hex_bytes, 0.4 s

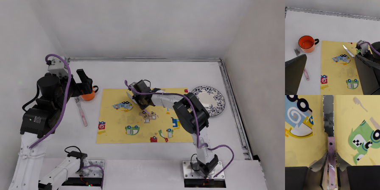R -19 945 498, -34 86 38, 74 0 67, 12. L -266 570 416, 7 31 95, 99 -17 -2, 91. Camera 965, -1 85 52, 100 1 0

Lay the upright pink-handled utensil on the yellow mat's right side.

8067F280280E801808FFF800800800800800800000
